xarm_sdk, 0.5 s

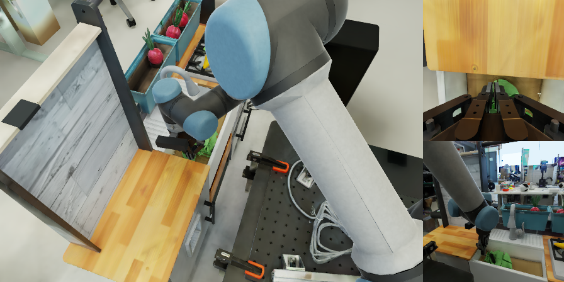R 573 -158 351, -19 2 -98, 98 9 -18, 4. Camera 314 304 1227, 20 -51 -83, -93 -37 0
arm.set_servo_cartesian([573.2, -158.4, 350.8, -169.4, -2.1, 95.0])
arm.set_gripper_position(40)

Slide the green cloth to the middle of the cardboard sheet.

arm.set_servo_cartesian([573.9, -159.2, 344.5, -169.6, -2.1, 95.0])
arm.set_gripper_position(41)
